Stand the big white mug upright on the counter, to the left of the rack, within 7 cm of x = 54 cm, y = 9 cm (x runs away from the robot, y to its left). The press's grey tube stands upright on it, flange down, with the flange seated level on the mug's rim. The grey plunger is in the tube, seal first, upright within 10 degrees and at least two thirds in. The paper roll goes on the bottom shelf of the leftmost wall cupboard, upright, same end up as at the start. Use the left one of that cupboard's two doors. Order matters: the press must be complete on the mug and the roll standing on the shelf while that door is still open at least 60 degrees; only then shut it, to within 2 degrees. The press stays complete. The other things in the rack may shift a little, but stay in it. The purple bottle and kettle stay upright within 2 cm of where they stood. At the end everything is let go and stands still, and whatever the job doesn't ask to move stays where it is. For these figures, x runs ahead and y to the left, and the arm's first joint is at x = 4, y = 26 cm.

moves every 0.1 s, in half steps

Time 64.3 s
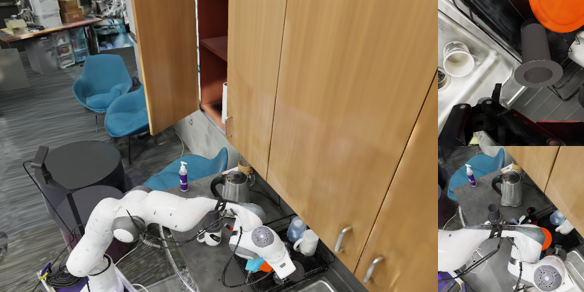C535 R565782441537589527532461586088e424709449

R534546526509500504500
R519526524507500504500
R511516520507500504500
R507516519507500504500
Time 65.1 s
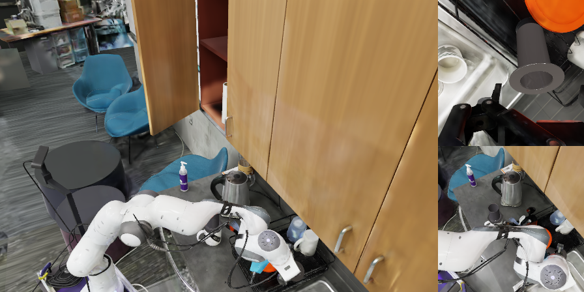C535 R568787444536589530532459585088e428714449

hold
R500496498
R500494498
R498496499
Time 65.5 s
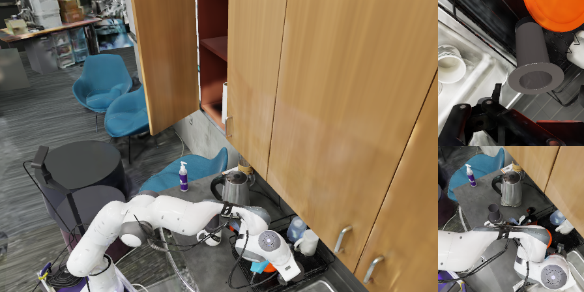C535 R569787445536588530532458585088e428714449

hold
R496500499
R496500499
R496500499
R496500499
R496500499
R496500499
R496500499
R496500499
R496500499
R496500499
R496500499
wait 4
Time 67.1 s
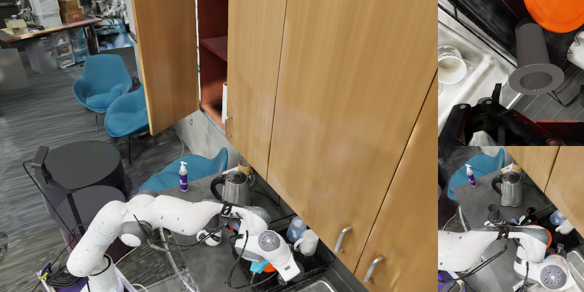C535 R568787444536589530533458585088e428714449

hold
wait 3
R512516505500498500500
R521532511498496500500
R529544517498494499500
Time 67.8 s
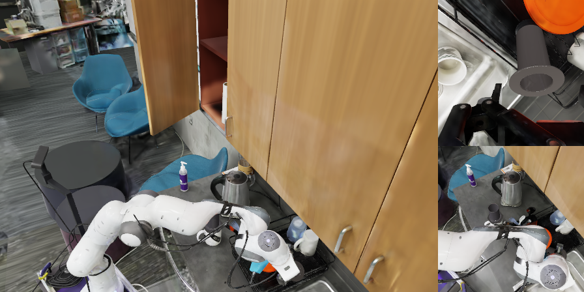C535 R568787445535589530533458585088e428714449

R538552519498492499500
R541548514497494497500
R544538509497494495500
R544532503497496495500
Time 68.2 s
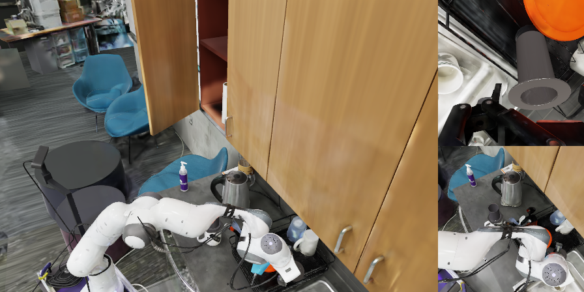C535 R569794448533589531532458585088e431717449

R542526504495496495500
R542524504495496495500
R542526504495496495500
R540528502495496495500
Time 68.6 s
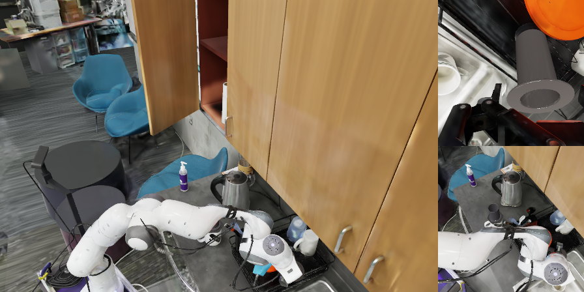C535 R571796449533589531532458585088e433719449

R540530502495496495500
R540530502495498495500
R540528502494498493500
R537524501495498495500
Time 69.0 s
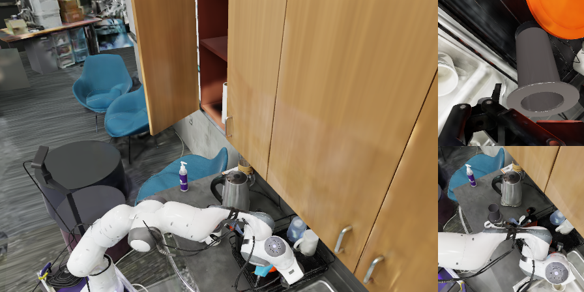C535 R573799449533589531531458585088e434721449

R533520500495498495500
R530516496495498495500
R528512497495498495500
R526512497495498495500
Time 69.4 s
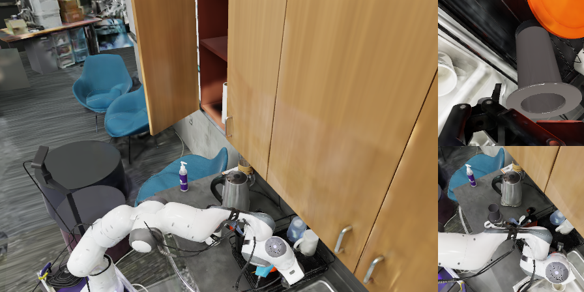C535 R573800450534589531531458585088e435722449

R526512497495498495500
R524512498
R518508497
R510502499
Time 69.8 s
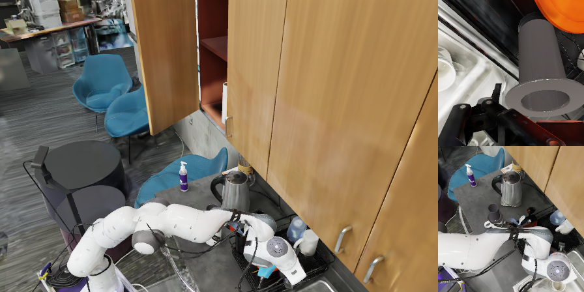C535 R576801449535589530530459586088e437725449

R504498499
R500496498
R496496499
R496496499
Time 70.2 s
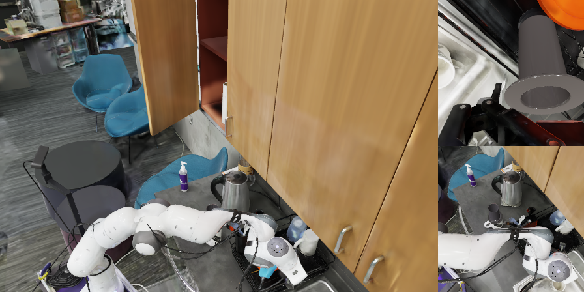C535 R577801449535589529530459586088e437725449

R494498500
R494498500
R494498500
R494498500
R494498500
R494498500
R494498500
R494498500
R494498500
R494498501
R494500501
R494500501
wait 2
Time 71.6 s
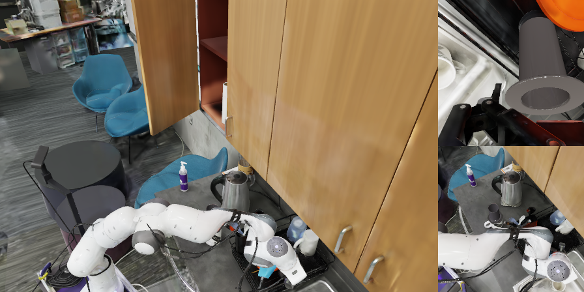C535 R577801449535589529530460587088e437725449

hold
hold
hold
hold
R502500501502500500460
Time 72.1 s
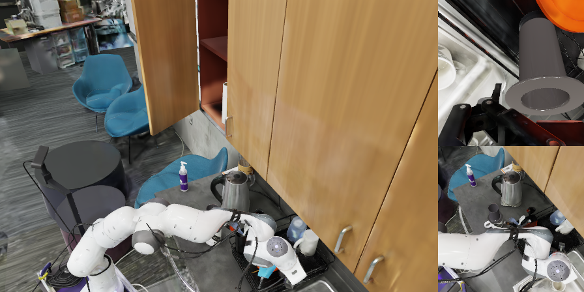C535 R576801449535589529530460587088e437725449

R502500501502500500460
R502500500502500500460
R502502500502500500460
R502502500502500500460
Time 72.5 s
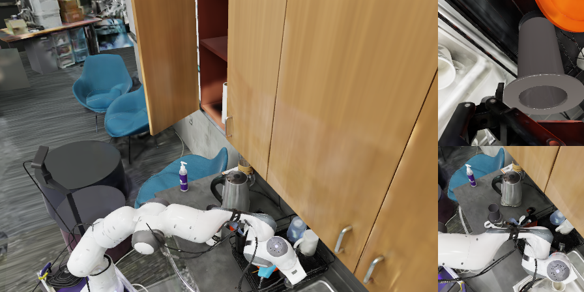C535 R576801449535589530529459587082e437724449

R502502500502500500460
hold
hold
hold
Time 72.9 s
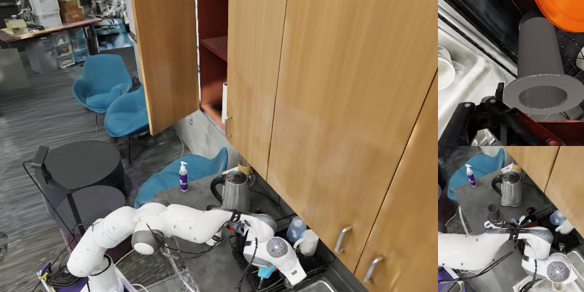C535 R576801449535589530529459586082e436724449

hold
R505482495
R506464490
R510428481
R510398473
R481378474497496503490
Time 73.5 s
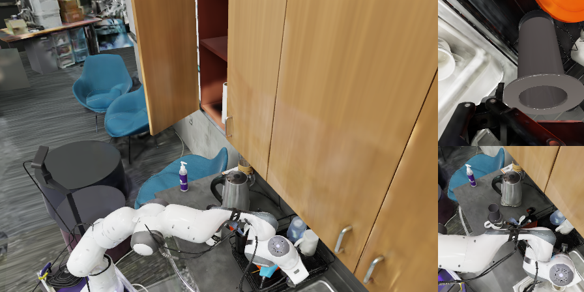C535 R577795447536588531529458586082e436724448

R450372476493494504490
R401386484486488503490
R360402493483484504490
R324420500481480505490
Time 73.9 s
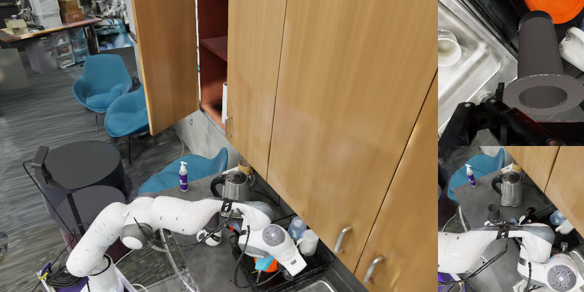C535 R571778443536588530524460588082e430716447

R303430503479480507490
R292432504479480505490
R290432502479480505490
R292426504478480504490
